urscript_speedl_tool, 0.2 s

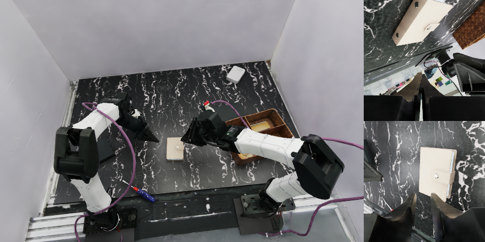R 1 775 408, -58 65 50, 77 63 8, 22. L -128 783 412, 66 75 -4, 63 -52 58, 0. Camera 891, -2 84 54, 100 2 0

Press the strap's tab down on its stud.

speedl(in_tool([0.009, -0.005, -0.008, 0.00, 0.01, 0.01]), a=5) # right
rq_move(178) # right
speedl(in_tool([-0.002, -0.001, 0.000, 0.00, -0.02, 0.00]), a=5) # left
rq_move(255) # left
